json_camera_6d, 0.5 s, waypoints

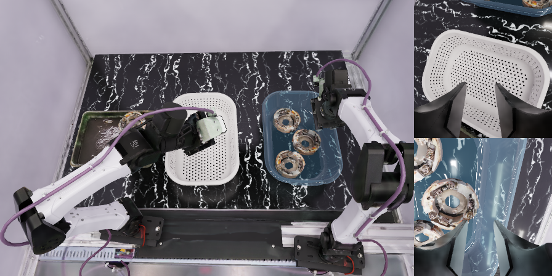R 394 -40 985, 17 9 98, 98 -16 -15, 37. L -6 -10 832, 71 -17 68, 35 93 -13, 41. Camera 973, -4 -48 -88
{"right": {"position": [0.394, -0.040, 0.985], "rotation": [-0.141, -0.983, 0.119, 0.976, -0.158, -0.150], "gripper": 0.037}, "left": {"position": [-0.006, -0.010, 0.832], "rotation": [0.611, -0.327, -0.721, 0.346, 0.929, -0.128], "gripper": 0.041}}

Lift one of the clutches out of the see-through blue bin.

{"right": {"position": [0.394, -0.040, 0.985], "rotation": [-0.148, -0.982, 0.121, 0.975, -0.165, -0.146], "gripper": 0.036}, "left": {"position": [-0.003, -0.020, 0.820], "rotation": [0.572, -0.314, -0.758, 0.365, 0.925, -0.108], "gripper": 0.041}}
